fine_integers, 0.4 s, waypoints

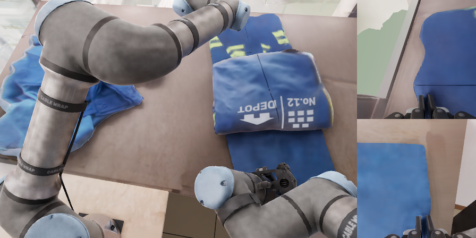R 199 -184 45, 16 -59 -79, -96 -27 1, 10. L 845 -24 45, 26 -41 -88, -95 -26 -16, 9. Camera 63 9 757, 41 14 -90, 16 -98 -8
19883,-18388,4523,21062,-15973,7198,955,84525,-2420,4496,22662,-17985,7006,867

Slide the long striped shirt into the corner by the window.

19557,-19689,4458,20749,-16292,7086,0,84691,-5991,4056,22136,-18403,7567,1
